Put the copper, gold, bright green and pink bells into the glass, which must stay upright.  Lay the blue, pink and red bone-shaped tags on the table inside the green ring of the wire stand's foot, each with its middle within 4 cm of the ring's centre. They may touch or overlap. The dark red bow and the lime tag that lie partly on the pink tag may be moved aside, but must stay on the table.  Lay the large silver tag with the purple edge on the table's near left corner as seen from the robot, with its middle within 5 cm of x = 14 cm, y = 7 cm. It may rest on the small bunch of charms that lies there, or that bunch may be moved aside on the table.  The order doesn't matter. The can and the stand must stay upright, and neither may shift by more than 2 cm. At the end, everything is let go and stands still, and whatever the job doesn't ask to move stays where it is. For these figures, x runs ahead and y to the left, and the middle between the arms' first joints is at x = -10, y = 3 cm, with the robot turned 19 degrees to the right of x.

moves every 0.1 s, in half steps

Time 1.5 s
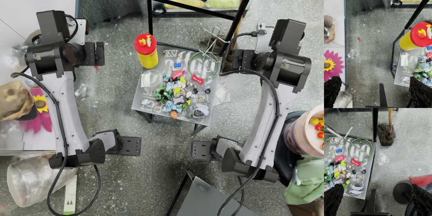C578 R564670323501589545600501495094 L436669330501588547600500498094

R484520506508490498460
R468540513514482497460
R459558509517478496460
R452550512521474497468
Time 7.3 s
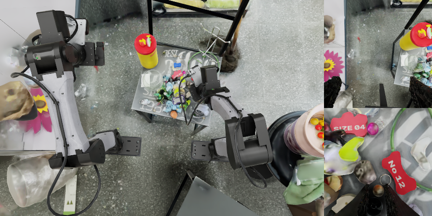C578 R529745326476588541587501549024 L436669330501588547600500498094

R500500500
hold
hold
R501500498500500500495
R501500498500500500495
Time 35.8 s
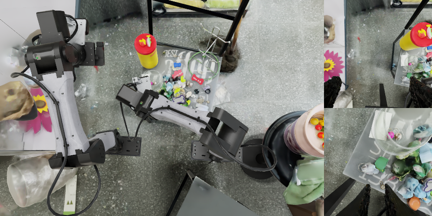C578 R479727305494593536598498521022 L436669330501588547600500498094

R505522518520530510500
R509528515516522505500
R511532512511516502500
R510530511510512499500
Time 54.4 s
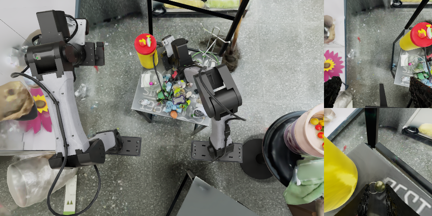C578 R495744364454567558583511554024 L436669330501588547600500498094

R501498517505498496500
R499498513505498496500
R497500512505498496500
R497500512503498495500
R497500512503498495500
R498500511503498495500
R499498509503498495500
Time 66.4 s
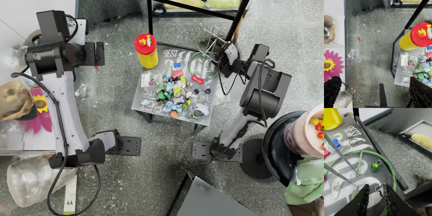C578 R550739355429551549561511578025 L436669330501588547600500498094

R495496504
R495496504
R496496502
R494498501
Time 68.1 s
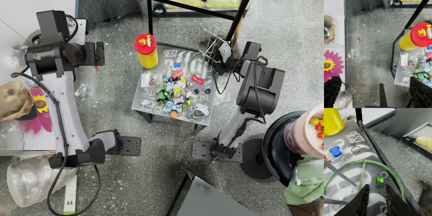C578 R543740358426549547559513579025 L436669330501588547600500498094

R494514513497504493500
R497516512498504492500
R499518513498506492500
R499514516501506491500
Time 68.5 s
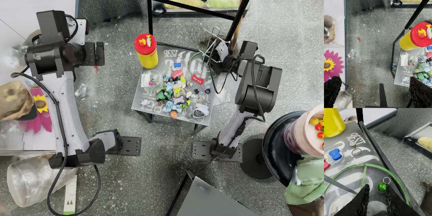C578 R540741359426548546559514580025 L436669330501588547600500498094

R499514516501506491500
R499518513499506490500
R503518509498506492500
R507516507498506492500
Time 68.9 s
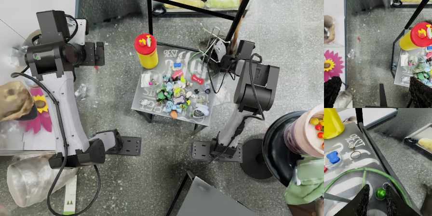C578 R538741360426548546559514580025 L436669330501588547600500498094

R511514505499506490500
R511512505499504490500
R511512505499504490500
R509508504500504493500
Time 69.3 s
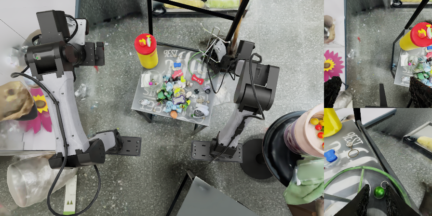C578 R539743360427550547560513579025 L436669330501588547600500498094

R507506504500502493500
R503504502
hold
hold
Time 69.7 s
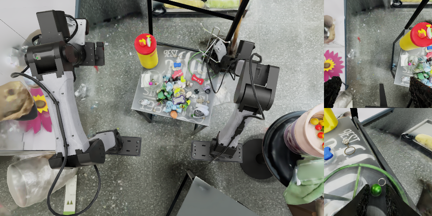C578 R540743361429552548561512578025 L436669330501588547600500498094

hold
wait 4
R500496500502500501495
R500498500501500503495
R500496500501500503495
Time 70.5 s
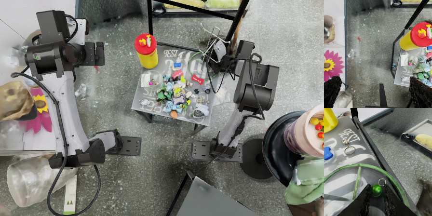C578 R540743361429552548561512578020 L436669330501588547600500498094

R500498500502500501495
R500498500501500503495
R500498500501500503495
R500498500502500501495
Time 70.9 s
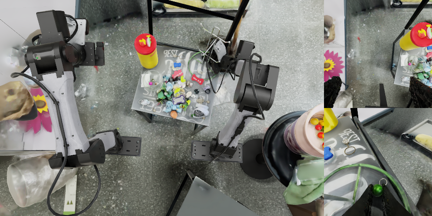C578 R540743361429552548561512578014 L436669330501588547600500498094

R500498500502500501495
R500498500501500503495
R500498500499500502495
R498498499499500502508
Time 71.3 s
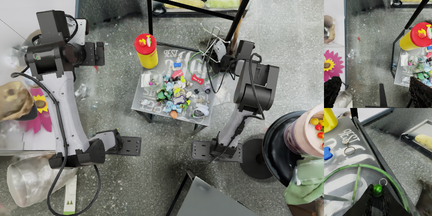C578 R540743361429552548561511578014 L436669330501588547600500498094

hold
hold
hold
R510482492502498501506
R519466486506498502500
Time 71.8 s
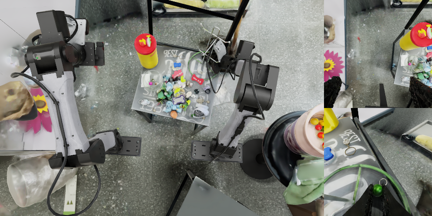C578 R540743360428551547561512579014 L436669330501588547600500498094

R516462482505496503500
R516460482506496502500
R518454483507496500500
R523450484508496498500
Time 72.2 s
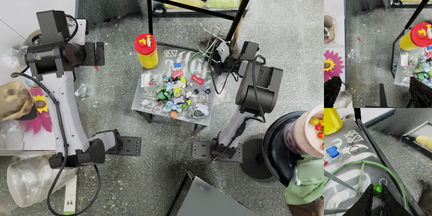C578 R543741358427550547560513579014 L436669330501588547600500498094

R531446489509496497500
R537442495511496498500
R534454496508498495500
R528462494505498496500
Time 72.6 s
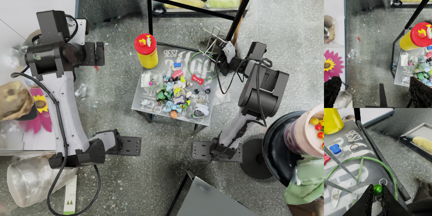C578 R548738357428550548560511579014 L436669330501588547600500498094

R521472490
R513472494
R507476500505500496500
R503480502502500497500
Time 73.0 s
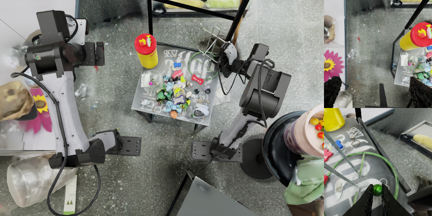C578 R549739355428550547560512579014 L436669330501588547600500498094

R502484501
R500490500499500497500
R500490500
R500490500
R501490498
R501490498
R503490499
R503490499
R503490499
R503490499
R502490501
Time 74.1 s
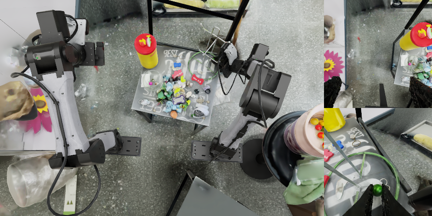C578 R549738354428550547560513579014 L436669330501588547600500498094

R503492502
R503498502
R503502502
hold
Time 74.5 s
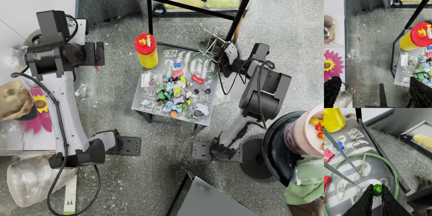C578 R549738354428551547560512579014 L436669330501588547600500498094

hold
hold
hold
hold
R512492474496498500500
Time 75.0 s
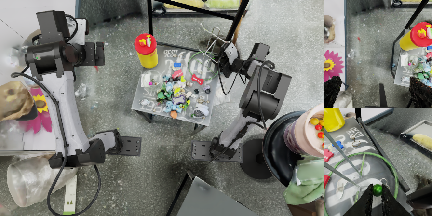C578 R549738354428552547561512579014 L436669330501588547600500498094

R524484449491496499500
R521484449492496497500
R519486438489498491500
R506494425486498484500
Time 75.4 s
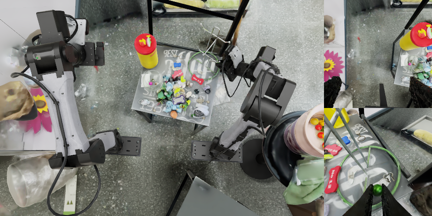C578 R553735348430555546561513578014 L436669330501588547600500498094

R485498409481500481500
R468502398475502479500
R465506413475502484500
R461508420476504482500
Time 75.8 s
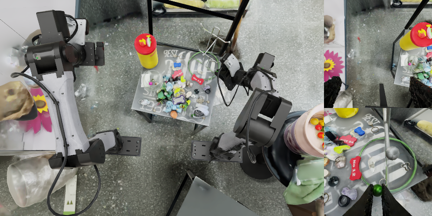C578 R550731336437565543563509577014 L436669330501588547600500498094

R453512417473504483500
R454514413471506482500
R451510418472508477500
R448510421471508474500
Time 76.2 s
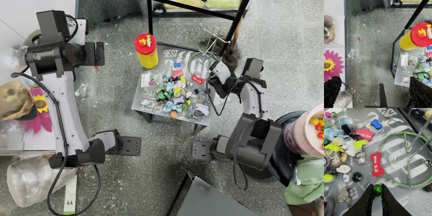C578 R542729325445575538563507577014 L436669330501588547600500498094

R454514427470510476500
R451508447472510473500
R448502462475512469500
R451500473478512471500
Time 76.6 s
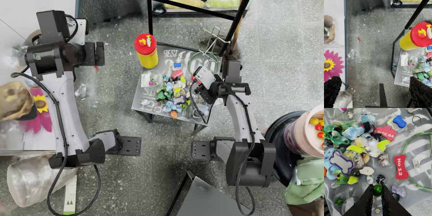C578 R530727317455585529561506579014 L436669330501588547600500498094

R450496485480510468500
R448494495481510466500
R442498498484506466500
R443504496482504465500
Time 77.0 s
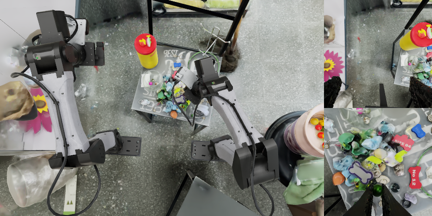C578 R517724315466592521557502582014 L436669330501588547600500498094

R446506499483504463500
R444500502485502464500
R441496507485500464500
R440498511484498461500
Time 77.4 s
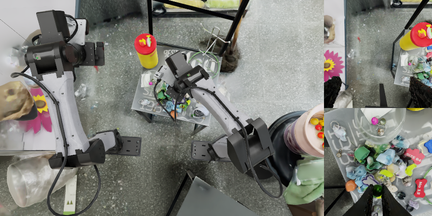C578 R504721315478597514552500585014 L436669330501588547600500498094

R449502512484498461500
R454508523484496461500
R460512529484496461500
R468516532485498464500
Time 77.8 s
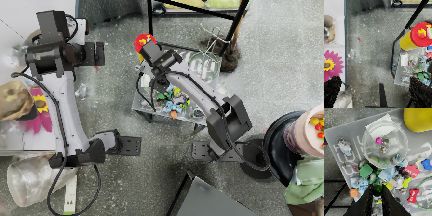C578 R491718321490599508547498588014 L436669330501588547600500498094

R470532535490498472500
R472542536494498477500
R478546534496500483500
R486560525498500484500
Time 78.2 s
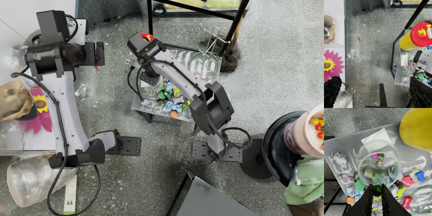C578 R485721327496600506546497589014 L436669330501588547600500498094

R496566514499500487500
R496570514499500490500
R494572513501500491500
R496572509499500490500
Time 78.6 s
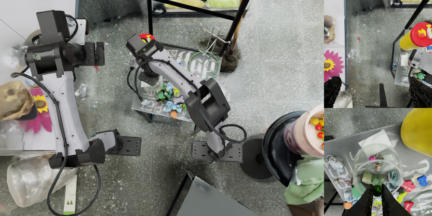C578 R484725328497600505546497589014 L436669330501588547600500498094

R501570506498500492500
R504564505498500492500
R505562503497500493500
R505558503497500493500
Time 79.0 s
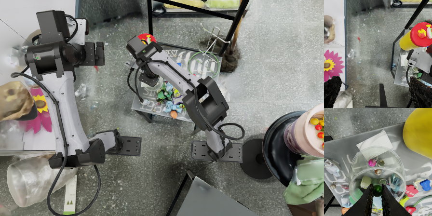C578 R484729329497600505546497589014 L436669330501588547600500498094

R505548503496500495500
R505536503497500498500
R505534503
R504534500
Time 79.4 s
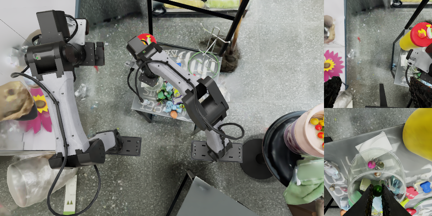C578 R484729329496600506546496589014 L436669330501588547600500498094

R506534499496498495500
R506534499496498495500
R506534499496498495500
R506532499496498495500
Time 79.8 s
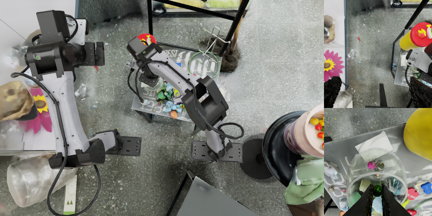C578 R484731329497600506545496589014 L436669330501588547600500498094

R504526500
R503516502
R502506501
hold
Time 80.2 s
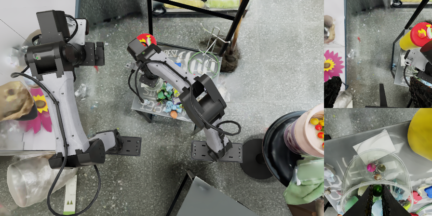C578 R484734329498600504545497589014 L436669330501588547600500498094

hold
hold
hold
R503456495500502500514
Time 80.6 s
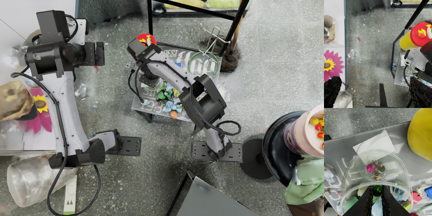C578 R484734329498600504545497589016 L436669330501588547600500498094

R507414490501502503508
R504386483502508504500
R498366477504514505500
R501378465508526505500
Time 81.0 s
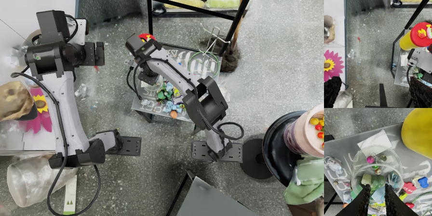C578 R484724329497600505547497588022 L436669330501588547600500498094

R504400453511538505500
R504426450513546509500
R502442456514552511500
R522460481514558511500
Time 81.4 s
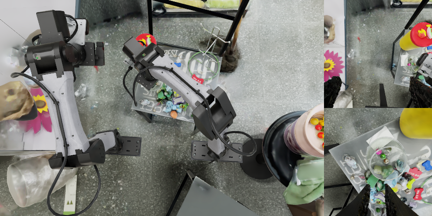C578 R484716322495600508563497578022 L436669330501588547600500498094

R533468507516562513500
R543476525517564514500
R545480537519564515500
R550482544521564516500
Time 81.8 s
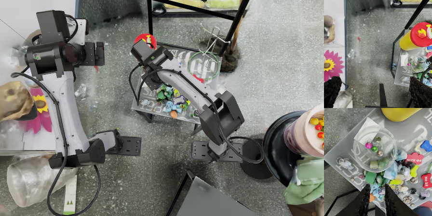C578 R491717322496599511582497557022 L436669330501588547600500498094

R547484545522562514500
R544486545524560515500
R542486549525560514500
R543490552523560512500
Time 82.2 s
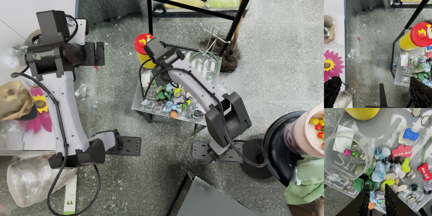C578 R500721327497599516595498532022 L436669330501588547600500498094

R542492556524562511500
R544506554522562507500
R543518552520562506500
R537522553521560504500
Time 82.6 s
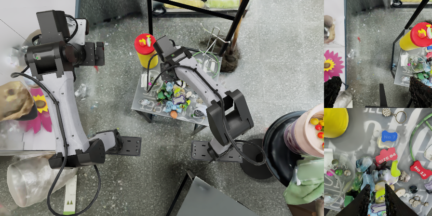C578 R507726333500598521600499505022 L436669330501588547600500498094

R532526554521556504500
R520516546518542502500
R514522538513530501500
R509522530512520500500
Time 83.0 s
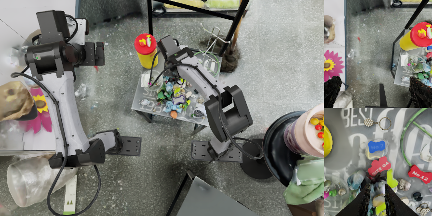C578 R510730337502597525599501488022 L436669330501588547600500498094

R510526525510514499500
R510522521508510498500
R508516522508510498500
R506512520508508498500
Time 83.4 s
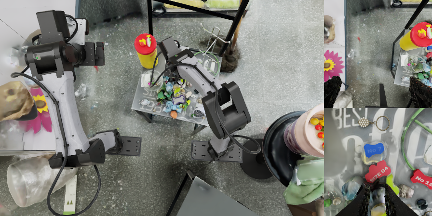C578 R510735338503597525599501485022 L436669330501588547600500498094

R506512520508508498500
R506508516507508497500
R507508512504506498500
R506508506
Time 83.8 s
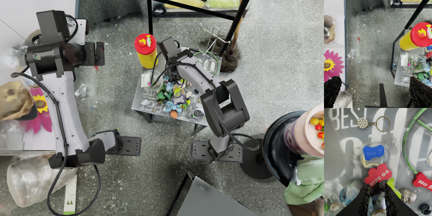C578 R511737339503597525599501485022 L436669330501588547600500498094

R506506506
R504504505
R502498508
R502498508
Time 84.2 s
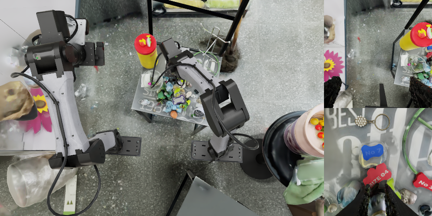C578 R511738339503597525599501485022 L436669330501588547600500498094

R502498508
R502498508
R503498507
R504498505
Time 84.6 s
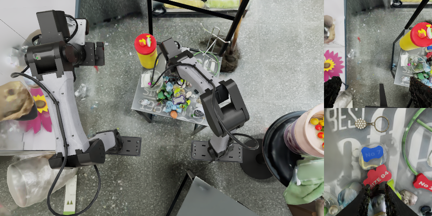C578 R511738339503597526599501483022 L436669330501588547600500498094

R502498504
hold
hold
hold
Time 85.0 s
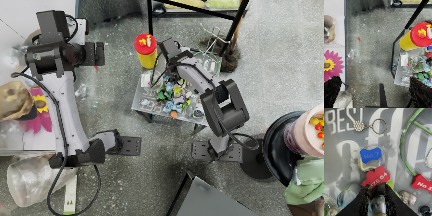C578 R511737340504596527598500482022 L436669330501588547600500498094

hold
hold
R500500500497498501535
R500500500497498501535
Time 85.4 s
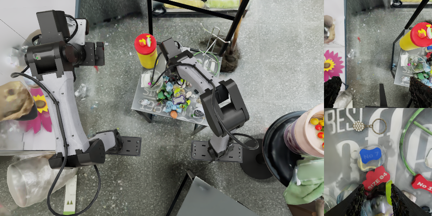C578 R512738340505596526598500482047 L436669330501588547600500498094

R497498501499498502519
R497496501
R497496501
R497496501
R498504506499496502500
R500514512499494502500
R500522514499494502500
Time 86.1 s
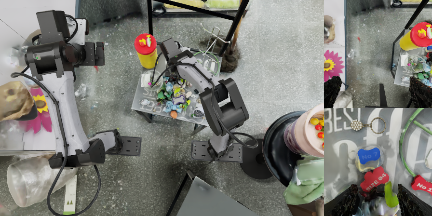C578 R512739340505597526598499483057 L436669330501588547600500498094

R496526517499494502500
R493520515500494504500
R491516511501494506500
R491514511503496507500
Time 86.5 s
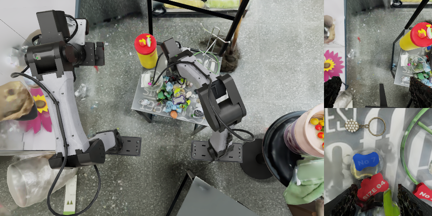C578 R513742341506597525599498484057 L436669330501588547600500498094

R490514508501496506500
R492520502
R494526498
R495520497
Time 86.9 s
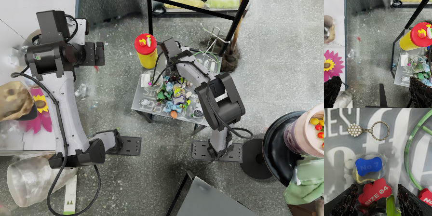C578 R512743343505596526599499484057 L436669330501588547600500498094

R498516496500502504500
R500512496501504503500
R502512494
R500510496
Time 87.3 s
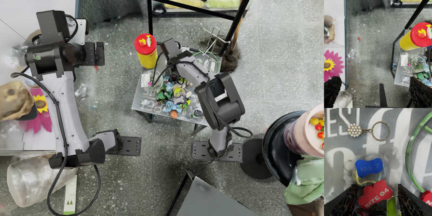C578 R512744343505596527599499484057 L436669330501588547600500498094

R500510496
R500508496
R502510494
R500508496
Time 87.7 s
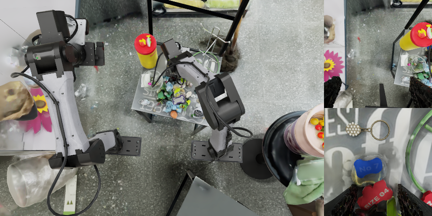C578 R512745343505596527599500484057 L436669330501588547600500498094

R499506497
R500504496
R500504496
R500504496
